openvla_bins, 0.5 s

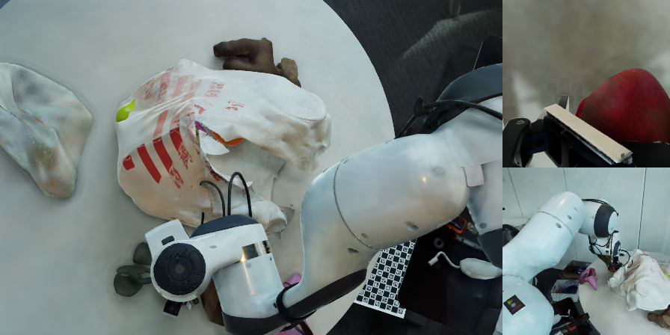R -130 218 995, -11 24 96, -33 91 -26, 88. Camera 1045, 0 -18 -98

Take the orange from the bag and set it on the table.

128 128 128 128 128 128 254
